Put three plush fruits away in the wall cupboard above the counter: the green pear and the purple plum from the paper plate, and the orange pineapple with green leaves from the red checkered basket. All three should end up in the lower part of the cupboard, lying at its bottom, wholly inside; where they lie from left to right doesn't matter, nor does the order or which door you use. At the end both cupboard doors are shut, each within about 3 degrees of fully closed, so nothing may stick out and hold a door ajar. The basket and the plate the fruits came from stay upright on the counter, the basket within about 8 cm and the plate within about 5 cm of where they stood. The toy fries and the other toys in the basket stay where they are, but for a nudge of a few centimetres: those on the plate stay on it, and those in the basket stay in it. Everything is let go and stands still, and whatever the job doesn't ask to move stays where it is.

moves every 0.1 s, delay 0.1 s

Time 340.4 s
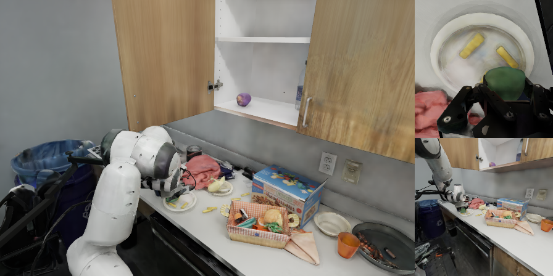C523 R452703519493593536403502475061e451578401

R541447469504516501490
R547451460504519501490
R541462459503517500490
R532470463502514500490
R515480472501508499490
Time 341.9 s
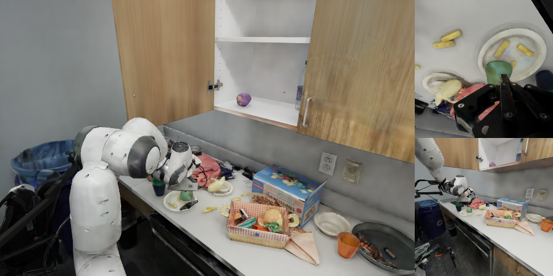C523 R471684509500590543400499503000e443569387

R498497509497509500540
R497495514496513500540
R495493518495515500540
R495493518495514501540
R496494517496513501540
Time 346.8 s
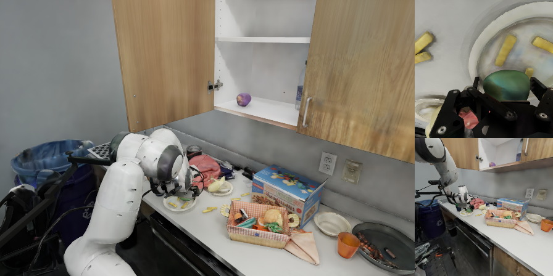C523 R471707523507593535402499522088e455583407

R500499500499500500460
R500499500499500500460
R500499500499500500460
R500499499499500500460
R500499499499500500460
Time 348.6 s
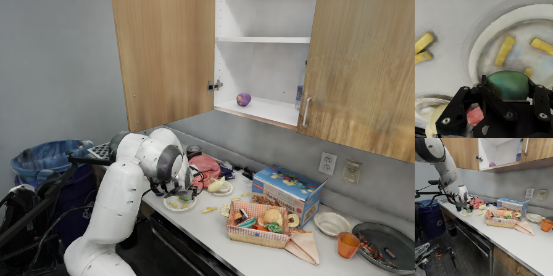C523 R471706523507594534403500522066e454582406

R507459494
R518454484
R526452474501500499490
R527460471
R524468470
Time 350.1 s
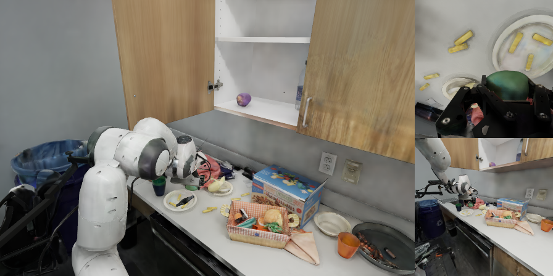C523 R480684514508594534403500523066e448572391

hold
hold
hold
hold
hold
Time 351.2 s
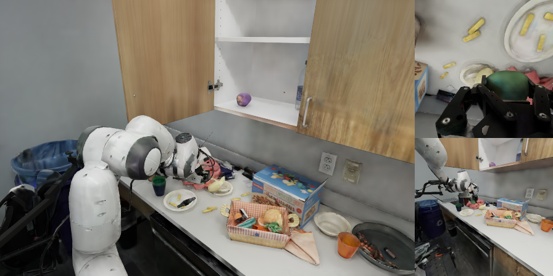C523 R491671513519587545407501537066e442569385

R539416467512521493490
R535416467511518495490
R532416467509515496490
R530417466507513497490
R527417467505510497490
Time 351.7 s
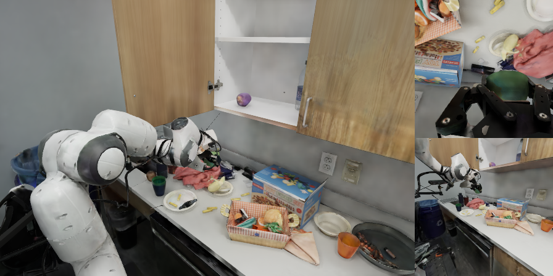C523 R505642504536577552417501556066e428565372

R525415469503507498490
R524414471502505499490
R524414473502504499490
R524414474502503499490
R525415475502503500490
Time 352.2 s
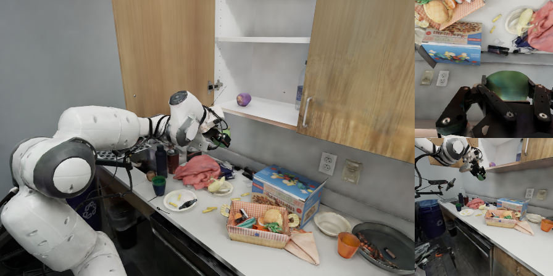C523 R517607489547571553425501566066e417565362

R529416478501503500490
R535417481501503500490
R548424489501503500490
R560432497501503500490
R576451512
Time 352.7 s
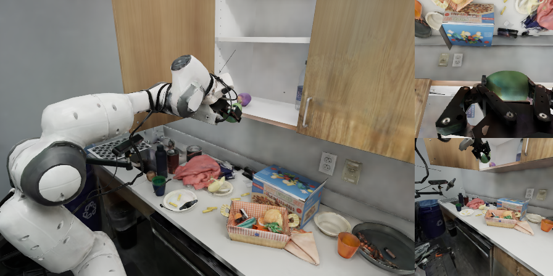C523 R527575479552567553428501569065e417566360

R588467525500502502490
R597487538
R602500546
R603508549
R602511549
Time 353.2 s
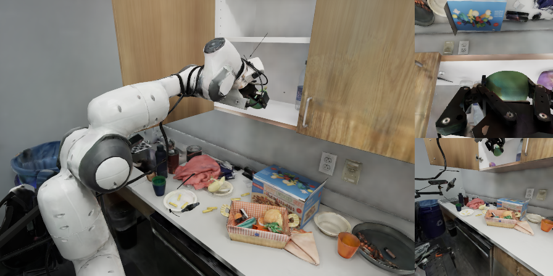C523 R554566486552566554429498571065e439566373

R591519545
R579525541
R557529534
R539529528
R522519519498501499523
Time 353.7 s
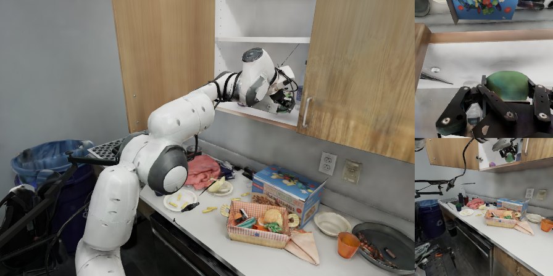C523 R580574497551567554429498571065e464577388

R512508512498501498523
R508501508498501497523
R506499506498501497517
R506502505498501498508
R507504505497501498500
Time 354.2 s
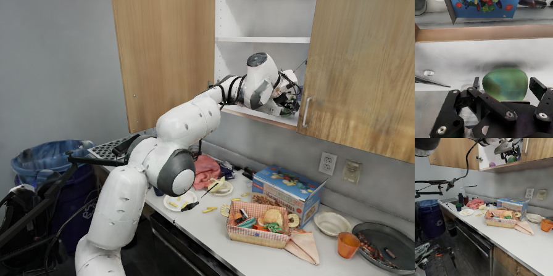C523 R584577501551567554429497570088e468581392

R506505505
R505505504
R503503501
hold
R500499497
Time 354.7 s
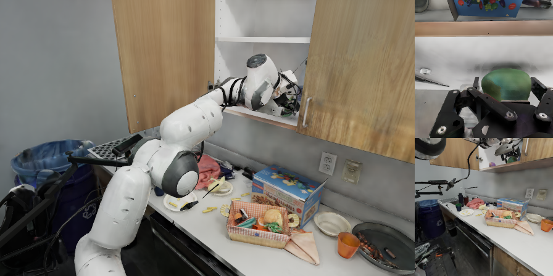C523 R585579503553567553429501570088e470583394

R498498497
R498499498
R498501499
R498501499
R499501499
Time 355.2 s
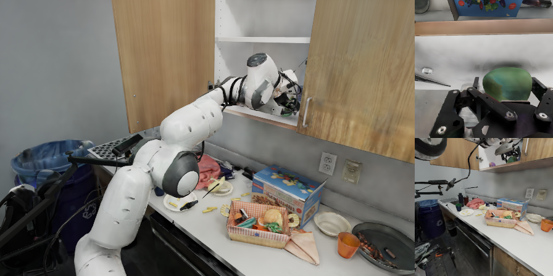C523 R586578503553567552429500571088e470583394

R499501499
R499501499
R499501499
R499501499
R499501499
R499501499
R499501499
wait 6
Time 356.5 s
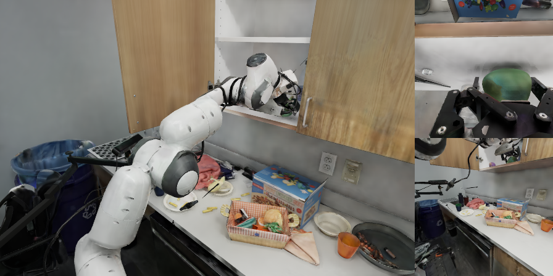C523 R585578502553567552429500571088e470583394

hold
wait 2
R491488491
R482477482
R465469466
R451467453
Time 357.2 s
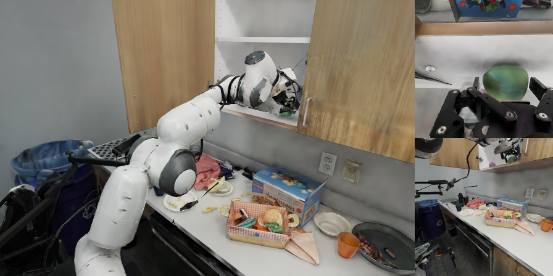C523 R583575500554567552430501571088e467580391

R436480442500499503500
R426494436499499504500
R424512434498497503500
R426523433497497503500
R440542436496494503500
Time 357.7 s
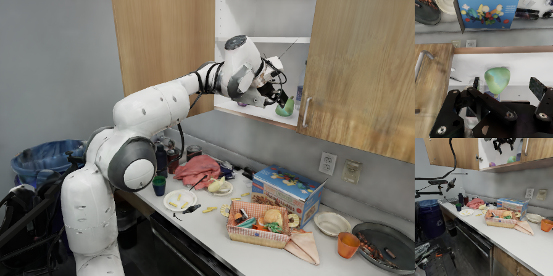C523 R563566481552569551430500572088e445568376

R453555439495493503500
R473571448494490504500
R487581456493488504500
R502585467492486504500
R511586477492485504500
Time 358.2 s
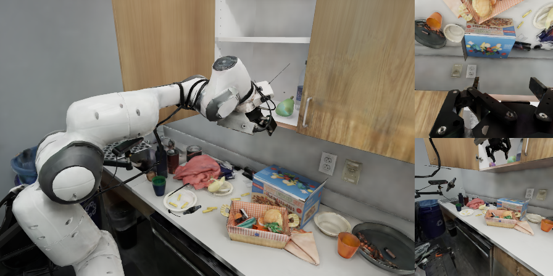C523 R550589458543577547425501566088e426565363

R517583484493484504500
R521581489494484505500
R525580492494484505500
R528580494494484504500
R529580495493484504500
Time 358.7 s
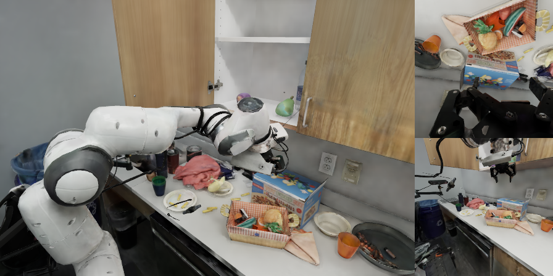C523 R555623446528586542415502553088e431565363

R530580495493485504500
R530574497494486504500
R530567498495487503500
R527551501497489502500
R525537504499491501500
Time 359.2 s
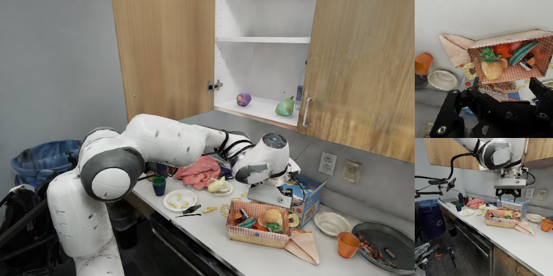C523 R560651439516592535408500540088e444566369

R521517509501493500500
R519504511502495499500
R516496513503497498500
R514494513503498498500
R513494512503498499500
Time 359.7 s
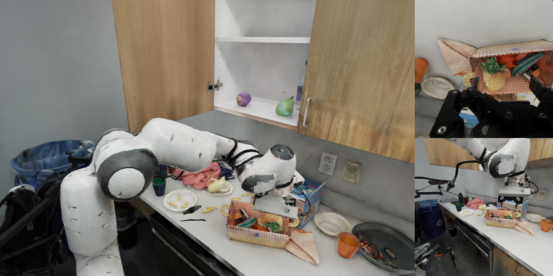C523 R563662437511594533406500534088e450568372

R512495512503498499500
R511496511503498499500
R508499508
R504501504
R502501502
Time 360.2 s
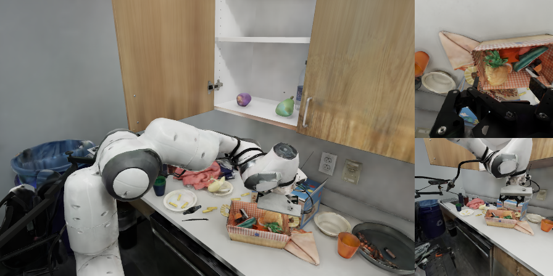C523 R567661440512593535406500533088e452569373

hold
R498499499
R497499499
R497499499
R497499499
R497499499
R497499499
R497499499
R497499499
R501514500499497501485
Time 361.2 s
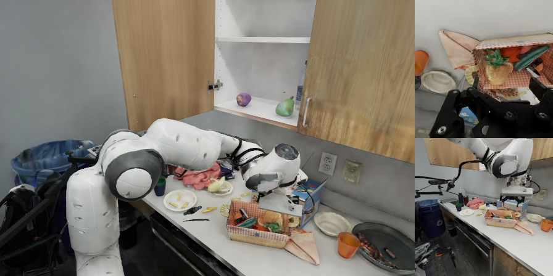C523 R567661440512593536405500532088e453569373

R505529502497494501485
R510549505496491501487
R516565509495490502500
R519566513496492501500
R521561516498494500500
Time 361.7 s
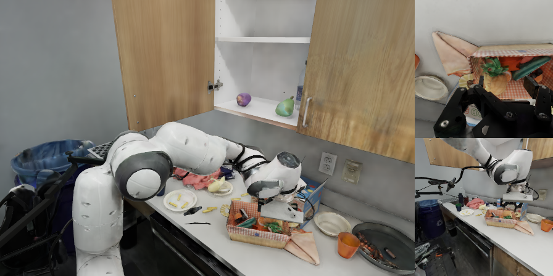C523 R567673441507594533403499524073e458572376

R519550518499497499500
R517541517
R515533516
R514529515
R511522511
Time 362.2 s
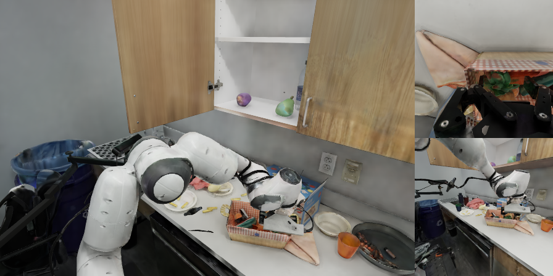C523 R570690445505595532402498521073e468577382

R508518507
R506512504
R505508502
R505505501500500498460
R505504501500500498460
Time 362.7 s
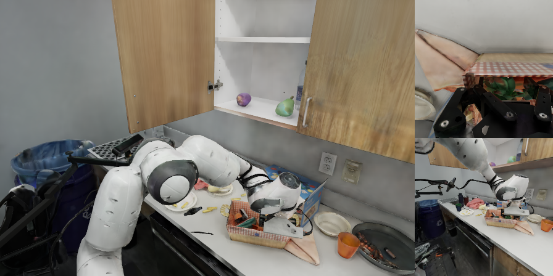C523 R570694446505595532402498521072e471579383

R505505502500500498460
R504505502500500499460
R503505502500500499460
R503505502500500499460
R503505503500500499460
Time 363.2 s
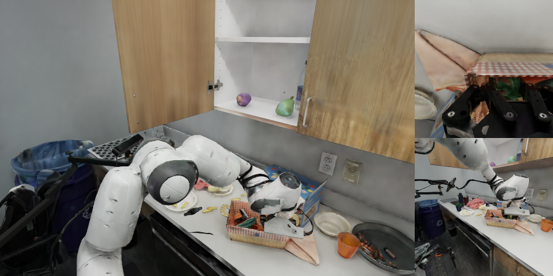C523 R571694446505595532402499521042e471579383

R503505503500500499460
R503505502500500499460
R502504501
R501504501
R501503501
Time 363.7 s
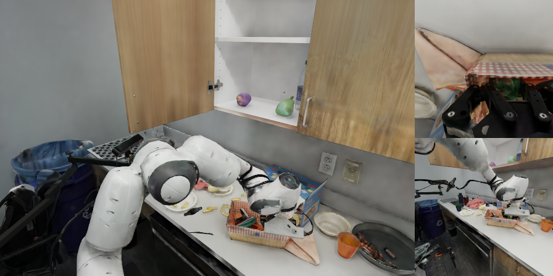C523 R571694447506595532402500520042e471580383

R501503500
R500502500
R500502500
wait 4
R500497497
R499493494
R498489492
R498485490
R498485490
R498486490
R497486490
R497486490
R497486491
R497486491
R496487491
R495489493
